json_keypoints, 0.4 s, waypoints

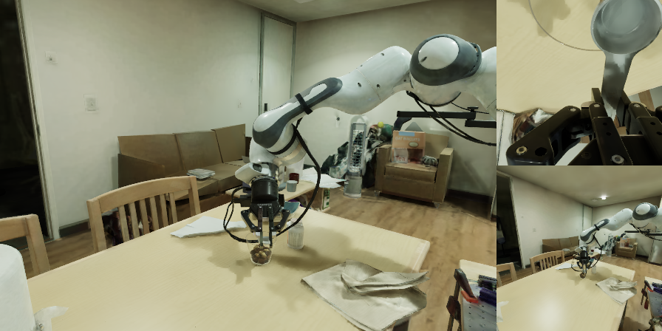R 568 155 101, -40 61 -68, -85 -52 4, 18. Camera 235 757 458, 53 -82 -22, -84 -55 2
{"arm": {"points": [616.3, 81.0, 182.5, 584.2, 164.5, 100.2, 551.6, 144.7, 101.7]}}

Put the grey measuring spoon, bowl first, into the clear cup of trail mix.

{"arm": {"points": [646.5, 62.4, 169.3, 589.6, 147.3, 105.4, 574.0, 134.5, 105.5]}}
